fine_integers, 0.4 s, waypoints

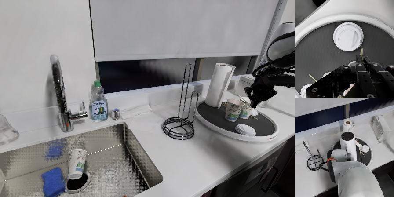R 500 -142 175, 11 -7 -99, 48 88 -1, 3. Camera 125 554 450, 85 -35 -40, -37 -93 5
50001,-14176,17491,7436,29247,-625,261

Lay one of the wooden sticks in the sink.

47742,-707,16607,14958,26299,-1049,0
